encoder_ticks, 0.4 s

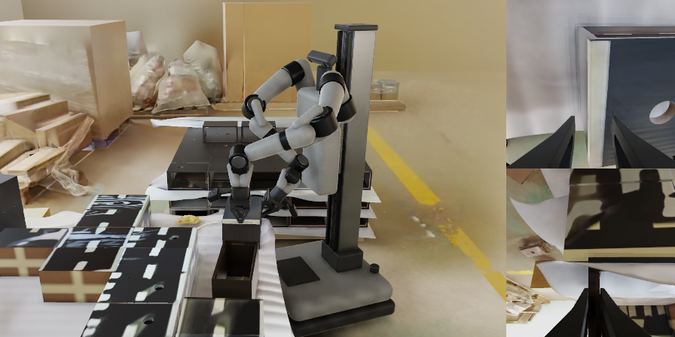R joints -68 -18 -132 -102 -31 77 -64, 258 50 39, 56 -23 -80, 38 93 0, 9. L joints -63 49 -71 -86 93 66 6, 397 221 124, -6 -15 -99, -37 -92 16, 31. Camera 852 1648 851, -31 -89 -34, -94 33 0
1276,1842,544,885,1697,2929,1324,9,1337,2605,1240,1065,3102,2802,2119,31

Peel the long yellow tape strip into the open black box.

1276,1842,544,885,1697,2929,1324,0,1320,2596,1210,1080,3099,2786,2095,30
